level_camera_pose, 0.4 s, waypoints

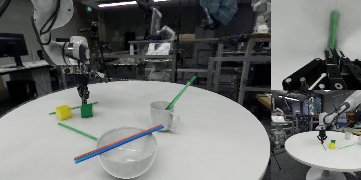R -285 302 789, -2 100 -2, 59 0 -81, 7. Camera 317, -1 28 96, 100 2 0
R429576447498600498559500419007

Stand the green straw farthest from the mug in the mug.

R445551435518598489525485404008
